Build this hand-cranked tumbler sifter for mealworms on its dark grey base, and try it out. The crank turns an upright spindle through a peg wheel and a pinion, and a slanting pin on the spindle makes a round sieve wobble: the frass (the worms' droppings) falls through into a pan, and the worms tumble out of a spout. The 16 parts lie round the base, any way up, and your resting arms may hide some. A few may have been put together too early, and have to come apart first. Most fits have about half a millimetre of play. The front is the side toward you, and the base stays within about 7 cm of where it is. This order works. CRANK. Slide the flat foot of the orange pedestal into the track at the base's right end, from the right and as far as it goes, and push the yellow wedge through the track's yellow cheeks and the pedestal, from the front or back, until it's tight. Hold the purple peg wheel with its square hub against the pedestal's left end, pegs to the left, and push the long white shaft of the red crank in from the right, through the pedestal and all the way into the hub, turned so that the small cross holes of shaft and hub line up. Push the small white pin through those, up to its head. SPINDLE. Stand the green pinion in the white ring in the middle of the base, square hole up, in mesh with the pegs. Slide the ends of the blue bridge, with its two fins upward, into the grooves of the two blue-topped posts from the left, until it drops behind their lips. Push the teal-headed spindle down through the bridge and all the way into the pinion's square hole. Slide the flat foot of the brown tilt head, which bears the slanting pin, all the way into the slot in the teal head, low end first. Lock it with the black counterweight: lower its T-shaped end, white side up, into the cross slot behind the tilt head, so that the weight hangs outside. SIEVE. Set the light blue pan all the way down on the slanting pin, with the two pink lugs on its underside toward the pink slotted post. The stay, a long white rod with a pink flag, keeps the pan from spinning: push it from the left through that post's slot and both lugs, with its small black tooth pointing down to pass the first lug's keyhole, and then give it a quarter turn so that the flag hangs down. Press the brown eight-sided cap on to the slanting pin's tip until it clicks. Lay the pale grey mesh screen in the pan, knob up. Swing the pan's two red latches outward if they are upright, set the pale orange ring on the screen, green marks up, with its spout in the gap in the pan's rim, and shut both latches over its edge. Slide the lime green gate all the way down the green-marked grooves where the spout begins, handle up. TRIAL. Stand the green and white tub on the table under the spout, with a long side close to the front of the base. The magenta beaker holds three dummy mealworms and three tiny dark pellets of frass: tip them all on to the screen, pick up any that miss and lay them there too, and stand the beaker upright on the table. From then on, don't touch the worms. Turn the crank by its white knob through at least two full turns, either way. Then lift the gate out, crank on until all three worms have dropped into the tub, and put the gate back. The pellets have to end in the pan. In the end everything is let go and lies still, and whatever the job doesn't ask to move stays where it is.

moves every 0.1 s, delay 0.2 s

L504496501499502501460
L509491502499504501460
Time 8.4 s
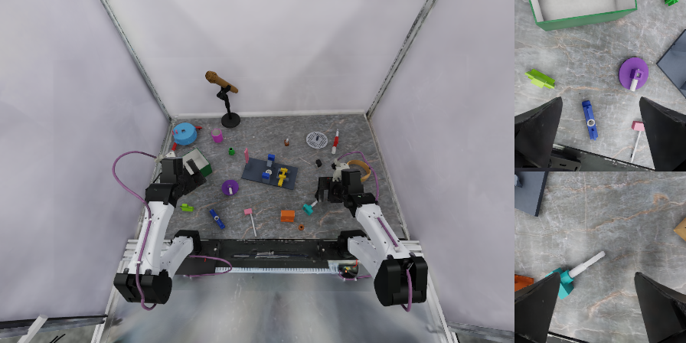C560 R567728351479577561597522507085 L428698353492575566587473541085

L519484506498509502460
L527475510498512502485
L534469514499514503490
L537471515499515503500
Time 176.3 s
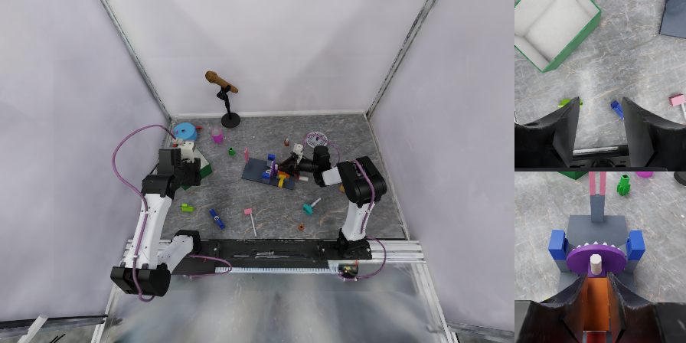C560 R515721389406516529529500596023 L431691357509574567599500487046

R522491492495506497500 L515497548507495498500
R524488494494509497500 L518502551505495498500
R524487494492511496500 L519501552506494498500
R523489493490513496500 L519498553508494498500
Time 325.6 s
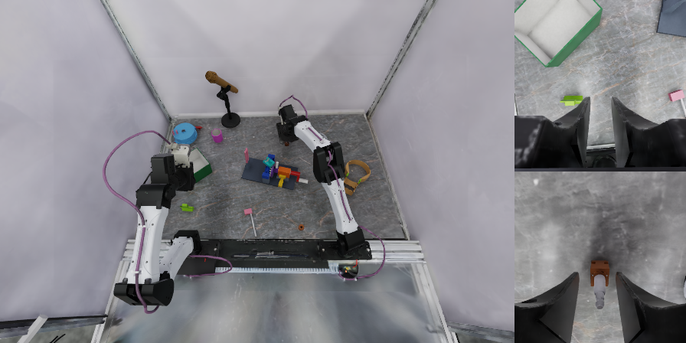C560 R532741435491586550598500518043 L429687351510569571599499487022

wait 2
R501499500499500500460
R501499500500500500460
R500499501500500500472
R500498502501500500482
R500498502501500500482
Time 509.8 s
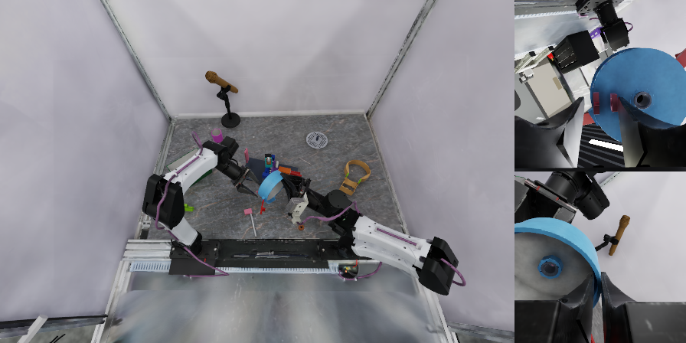C560 R512668346414482548540419543008 L494690339577555466561456566036

R499504498 L478484512
R499504498 L481489508
R499507503496500498493 L485494503502501502500
R499509507492502497493 L488496501505501501500
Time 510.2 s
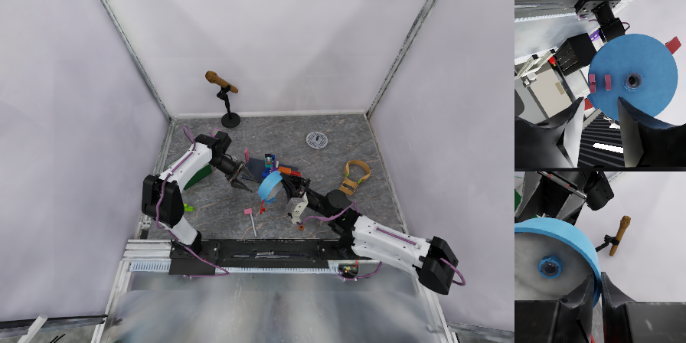C560 R511668346414483547540419543008 L489686343577556469560453565036

R499510512487503497493 L486498502510501502500
R498509515483505497493 L483499503514501502500
R498505520479507498493 L478498503520501503500
R498499523477509499493 L474498503524501504500
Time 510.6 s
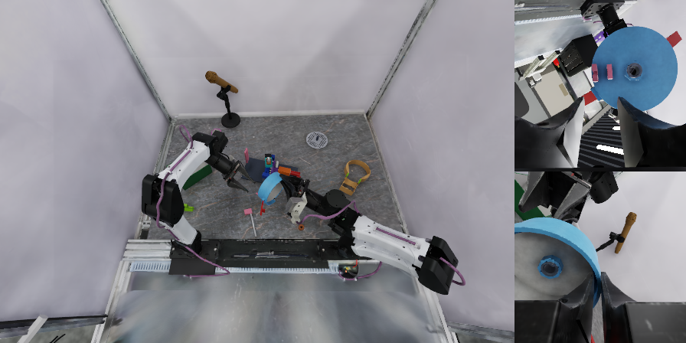C560 R511671347413487548538421548008 L486686343575558470562452562036

R501498525475512500493 L471500503527502506500
R503500525474513500493 L470503505528503507500
R504501524473515500493 L470506507528503509500
R505503524473516500493 L469508508528503510500
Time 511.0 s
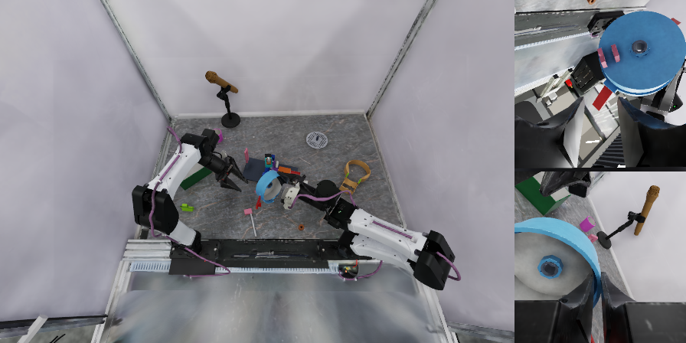C560 R509675354417502555539431561008 L479684343573566482564442550036

R506505523473517499493 L469508509529503511500
R508505523473518500493 L468507510529503512500
R510504522473519500493 L467506512529503513500
R510503521474519500493 L467507513529503514500
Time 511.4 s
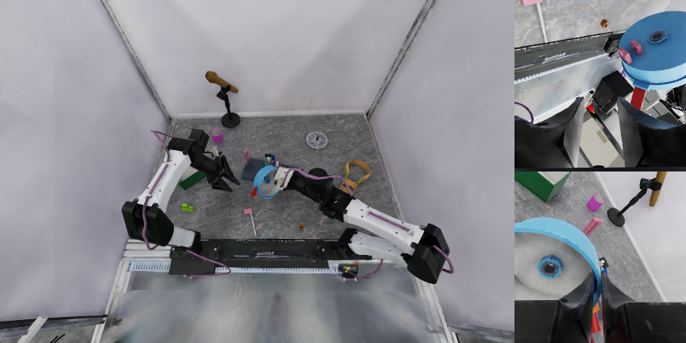C560 R510678361425517563547447570008 L471685343567574498570437533036

R511503520475520500493 L466507515528503515500
R511503518475521500493 L465507515528503516500
R512504518476522500493 L464505517528502517500
R513503517477523500493 L464504517528502518500
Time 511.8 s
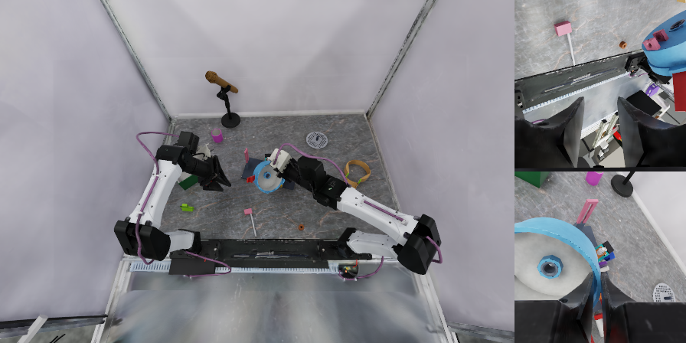C560 R511681368436533569558463572008 L462686343558580515578440515036

R514503517478524500493 L463502518527501519500
R515503516478525499493 L463501518527501519500
R516503516479526499493 L461500519526500520500
R517503516480527498493 L461499519526500521500
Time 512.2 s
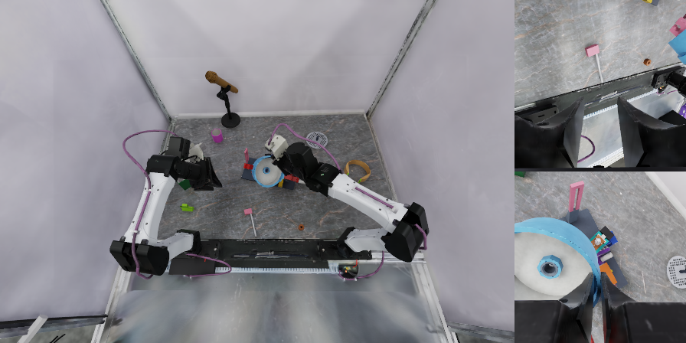C560 R513684374449549571572478566008 L453687344547582533587450500036

R518504515481527498493 L460497520525500522500
R519505515482528497493 L460495520525499523500
R520506514483528497493 L459493520524498523500
R521506514485529496493 L460492519523498523500
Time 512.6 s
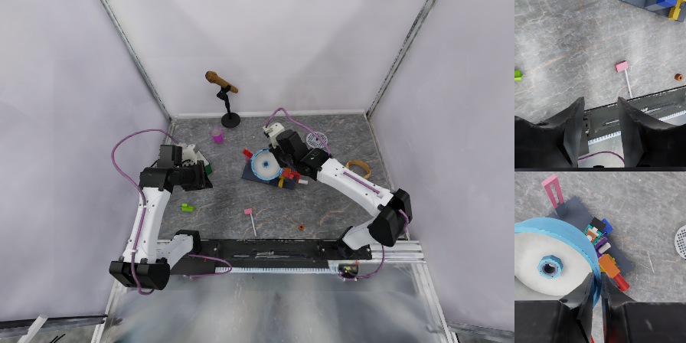C560 R515687380466562571585488552008 L444688345533580549594467490036

R521508512486527495493 L462490518521497522500
R521510511488525495493 L466489518519497520500
R520511508491521495493 L472489517515497516500
R519511505493518495493 L477490516513497513500
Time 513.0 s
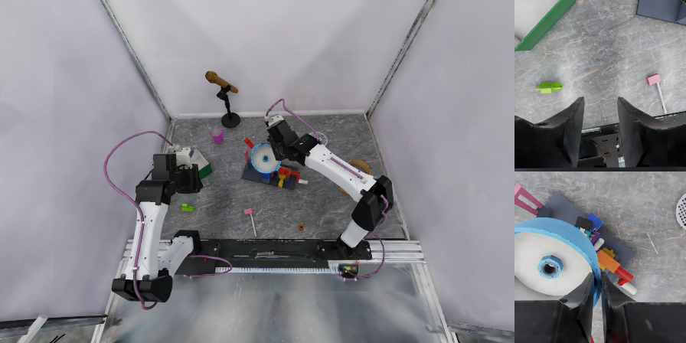C560 R517690385483572567594492533008 L434688346519575563598488486036

R517509502495513495493 L485492516509497508500
R514505501497509496493 L492495515507498504500
R513503500499507497493 L497495514505499501500
R513500500499505497493 L498496514505499500500
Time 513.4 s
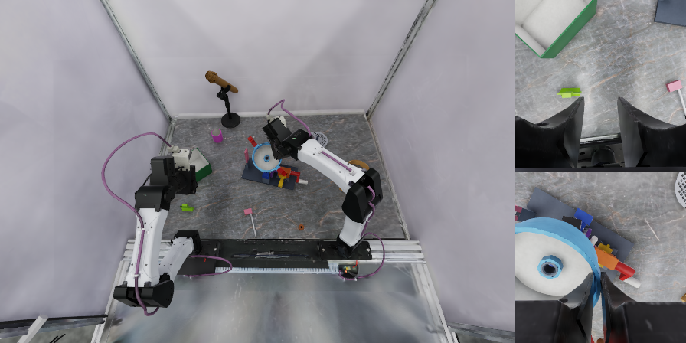C560 R519697386493577563598492520008 L430688347512572569599498485036

R511497500500504497493 L498495513504499500500
R509494500501503497493 L497495513505498501500
R507491500501502497493 L497494513505498501500
R505490501502501497493 L497494512505498501500
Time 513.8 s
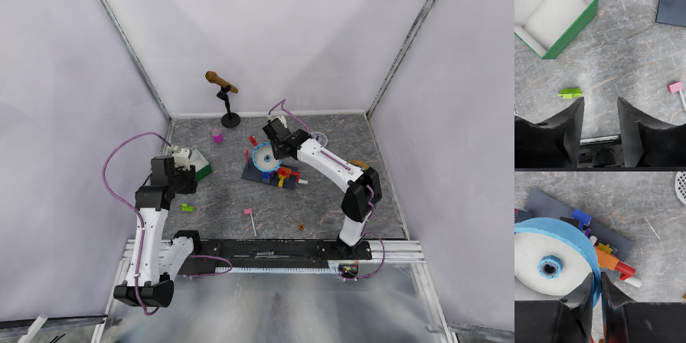C560 R520697387494578563598492518008 L430688347511572569599499485036

R505490501502501497493 L496494512505498501500
R506490501502501497493 L497495511504498500500
R507490501502502497493 L498496508503499500500
R507490502502502497493 L498498505
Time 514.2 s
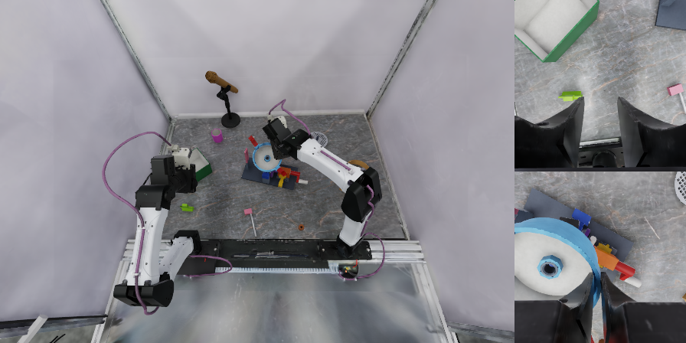C560 R520697387495578563598492518008 L430687349511571570599499485036

R506490501502502497493 L499499502
R507490501502501497493
R506491501501501497493
R506493500
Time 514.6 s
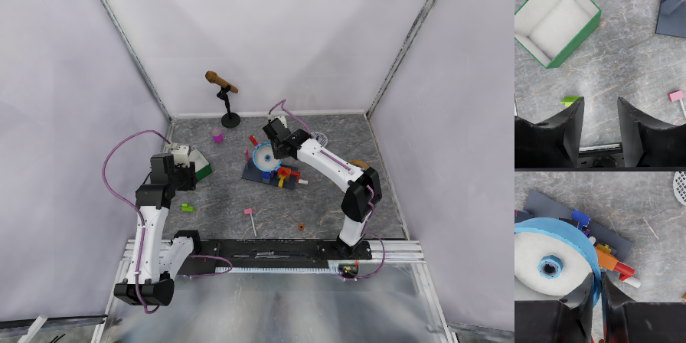C560 R520697387495577564598491518008 L430686351511569572599499486036

R504496498
R503501497
R502503497
R501503499
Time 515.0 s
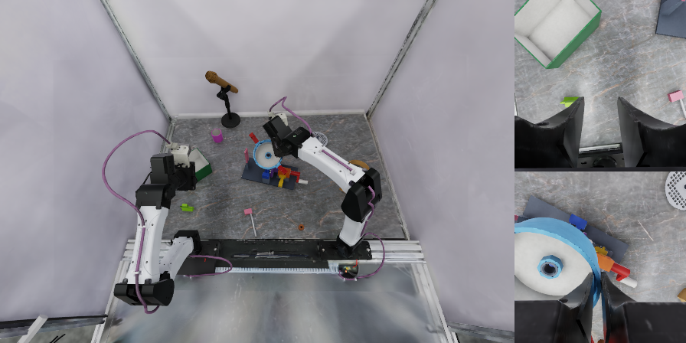C560 R521694388497576565598490516008 L430686351511569572599499486036

R500502500
hold
R499501500
hold
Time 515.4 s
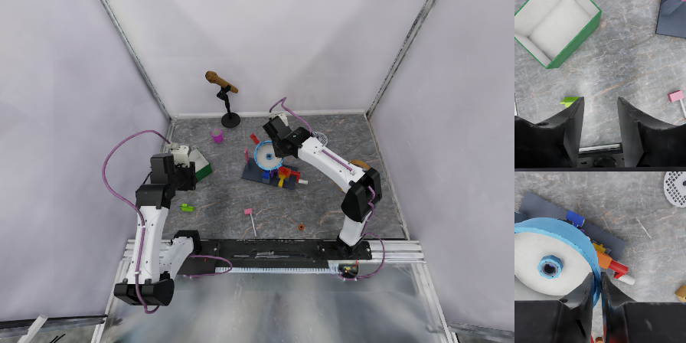C560 R522694387498577564598489517008 L430686351511569572599499486036

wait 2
R498500500500498501493
R497500500501495501493
R496501501501494501493
R495503501502494502493
R497507501501497501493
R499510501500500501493
R500507500
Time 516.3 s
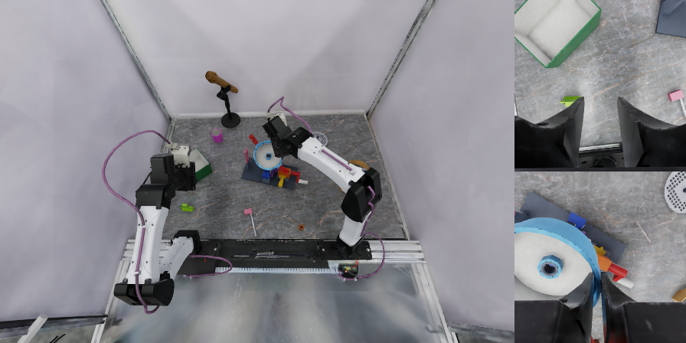C560 R521694388496576565597488521008 L430687351511569572599499486036

R500506500
R501506500
R501506499
R501506499
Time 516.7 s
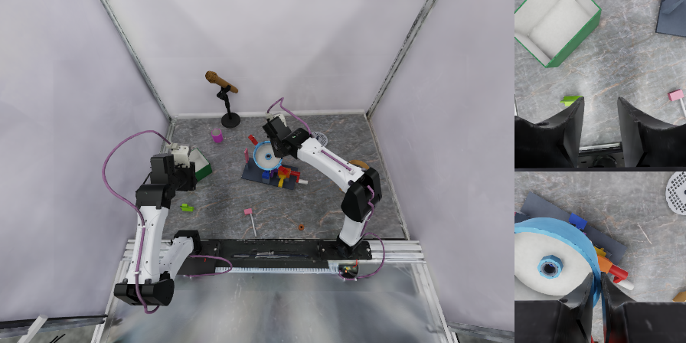C560 R520695388495576565597488521008 L430687351511569572599499486036

R501505499
hold
hold
hold
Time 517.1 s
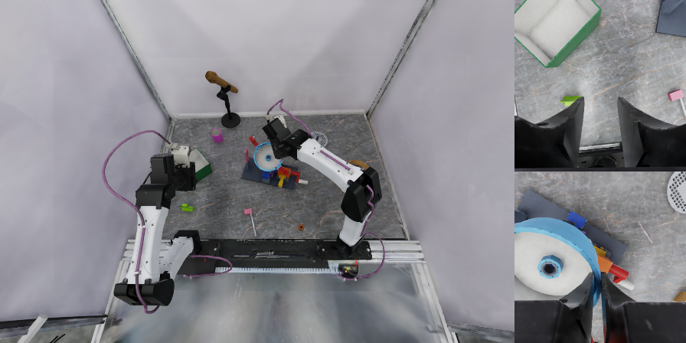C560 R521697388496576564597487521008 L430687351511569572599499486036

hold
hold
hold
hold
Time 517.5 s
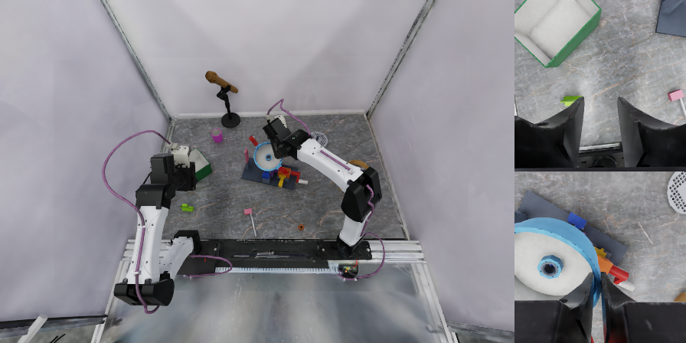C560 R521697388496576565597488521008 L430687351511569572599499486036

hold
hold
hold
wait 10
R502500500501500499493
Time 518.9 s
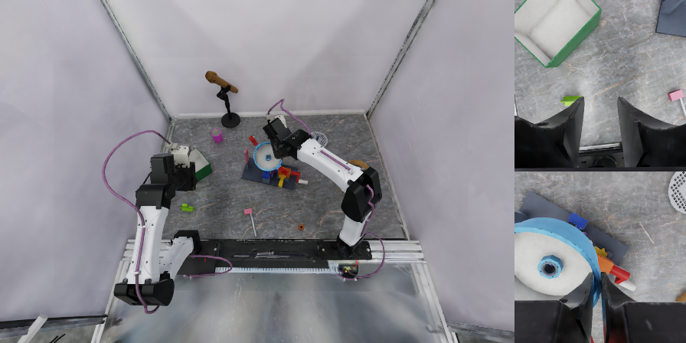C560 R520697388495576565597489521008 L430687351511569572599499486036

R503501500501501498493
R502501500501500498493
R499500501500499499493
hold
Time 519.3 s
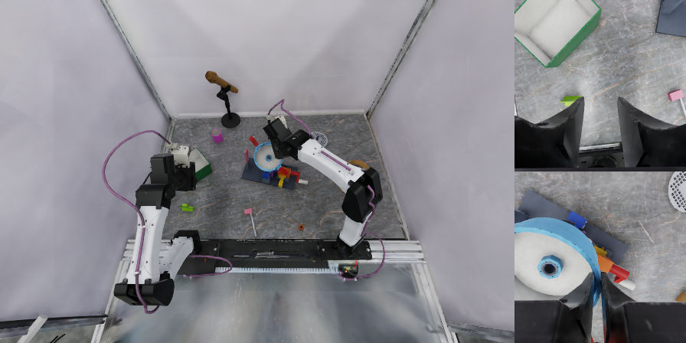C560 R521697388495576565597488521008 L430687351511569572599499486036

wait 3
R499501501
R498502501
R498502501
R498502501
R498501501
R499502501
R498502501
R499502501
R499503502
R501504503
R501506503
R500507503
R500507503
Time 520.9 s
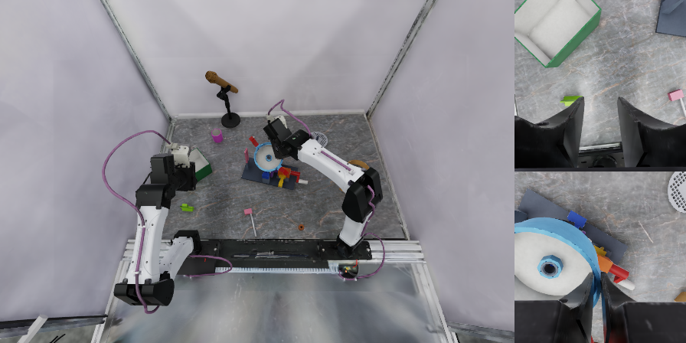C560 R521697388495576565597488521008 L430687351511569572599499486036

R500508502
R501508501
R501508501
R501508501
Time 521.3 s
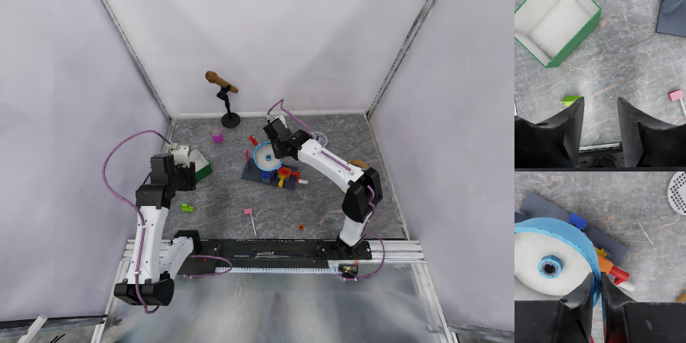C560 R520696388495576565597488521008 L430687351511569572599499486036

R501508501
R501507501
R501505501
R501503501
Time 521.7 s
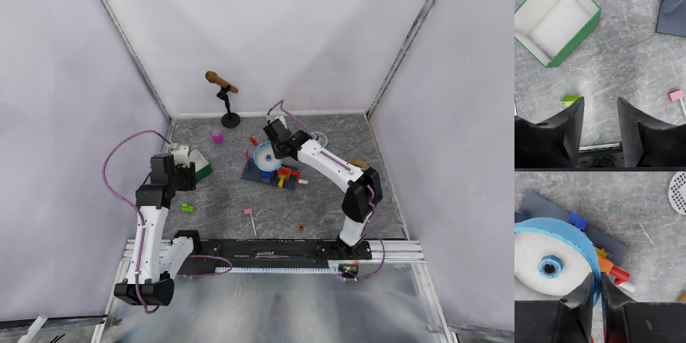C560 R521697388495576565597488521008 L430687351511569572599499486036

R500503501
R500503501
R500502500
hold
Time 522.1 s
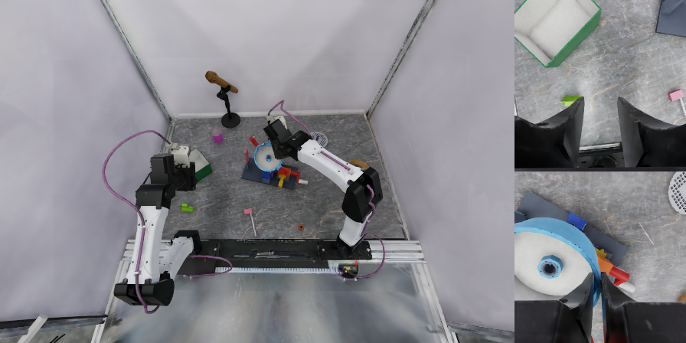C560 R521698389495576565597488521008 L430687351511569572599499486036

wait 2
R500503500
R500505501
R500508502
R500509503
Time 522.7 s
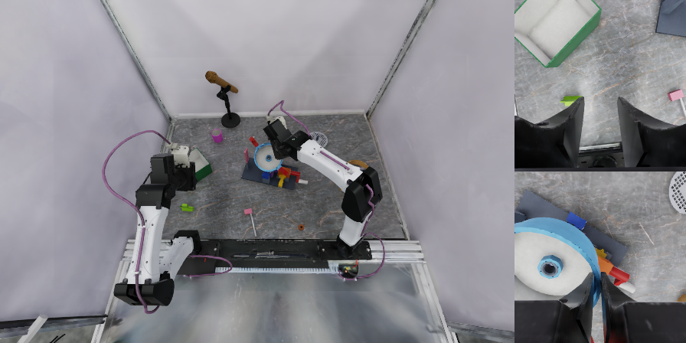C560 R521699389496576565597488521008 L430687351511569572599499486036

R499509503
R498509503
R498507501
R499504501
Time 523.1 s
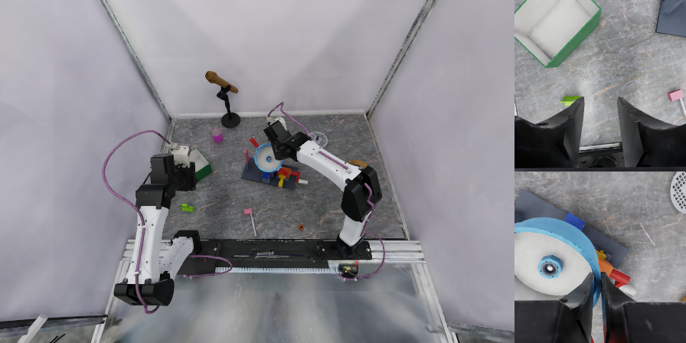C560 R521701389496576565597488521008 L430687351511569572599499486036

hold
hold
hold
R499503500
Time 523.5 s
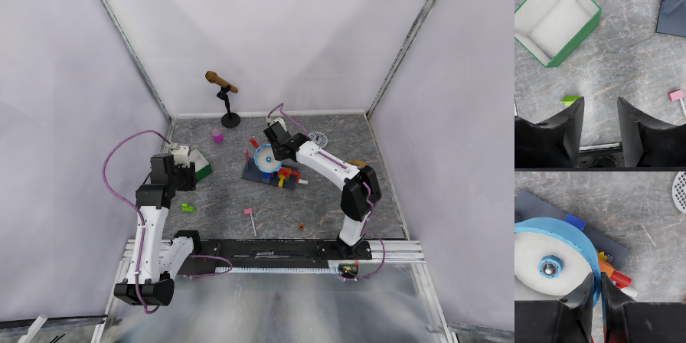C560 R521702390496576565597488521008 L430687351511569572599499486036

R500506501
R500507502
R500508502
R499509502
R499509502
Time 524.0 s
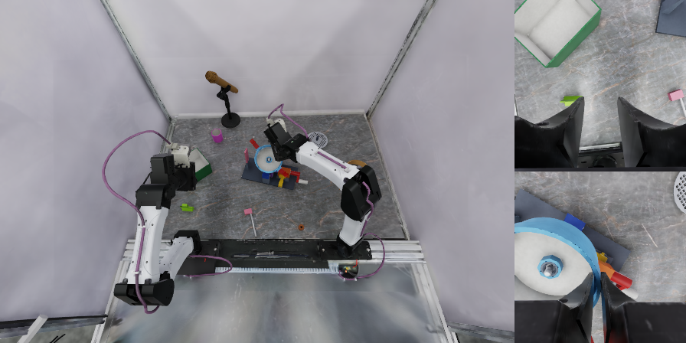C560 R521704390496576565597488521008 L430687351511569572599499486036

R499506501
R500505500
R501505500
R501505500
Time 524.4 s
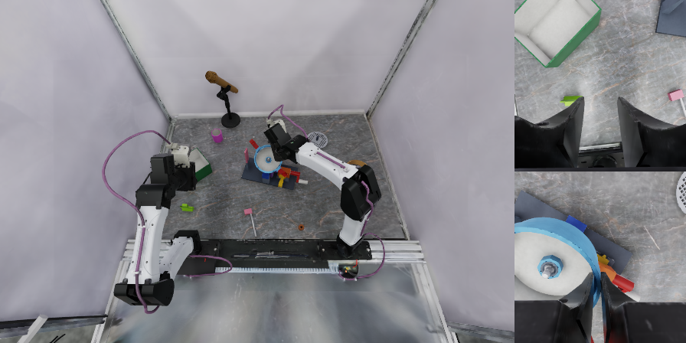C560 R520705391495576565597489521008 L430687351511569572599499486036

R501505500
R501505500
R501505500
R501505500
R501505500
R500500499500500500493
R499495499501499500493
R499495499
R499495499
R500498500
R500500500500500500493
R500500500500500500523
R501500500500501500523
R500500500500500500521
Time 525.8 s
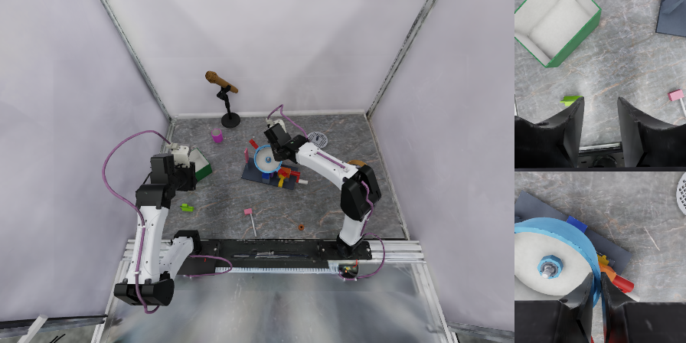C560 R520705391494575565597488522009 L430687351511569572599499486036

R501498499
R501496498
R501496498
R501496498
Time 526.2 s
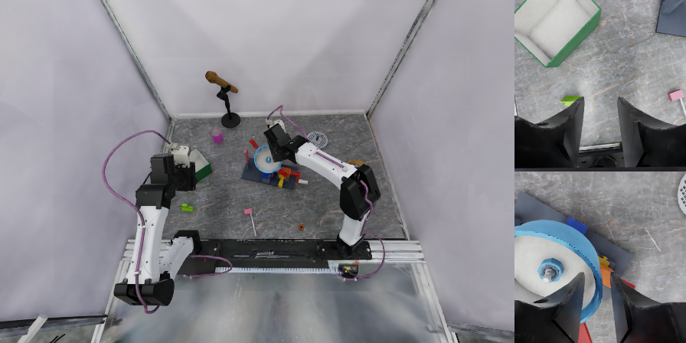C560 R520706391494575565597488522030 L430687351511569572599499486036

R501496498
R501496498
R501496498
R501497498
R501496498
R500496499
R500496500
R500495500
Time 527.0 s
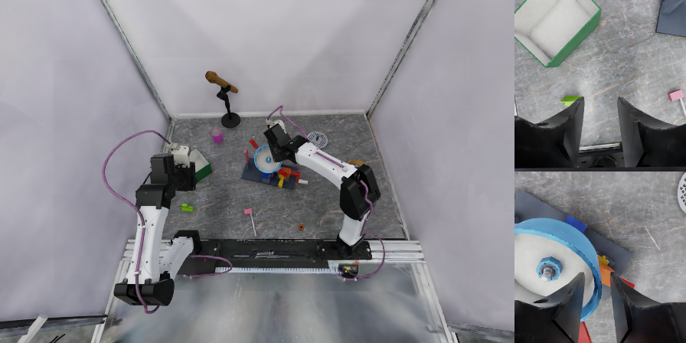C560 R521706391495576565597488522030 L430687351511569572599499486036

R499495500
R499495500
R499495501
R499495501
R499496501
R499496501
R499497501
R499498501
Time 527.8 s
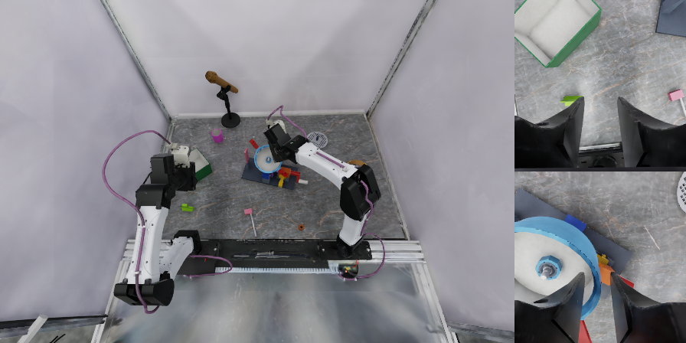C560 R521706391495576565597488522030 L430687351511569572599499486036

hold
hold
hold
R499499501500500500470 L504504500498503501500
R499499501500500500470 L509509501496506501500
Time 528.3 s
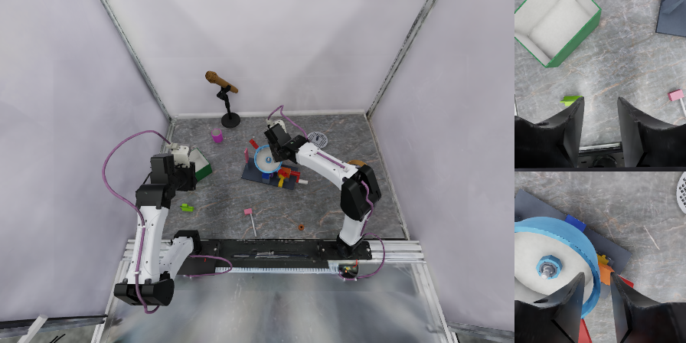C560 R521706391495576565597488522030 L430687351511569572599499486036

R499499501500500500481 L514515500494510502500
R499500501500500500493 L520520500492513503500
R499500501500500500493 L525526498491517504500
R499500501501500501493 L528527498491520505500
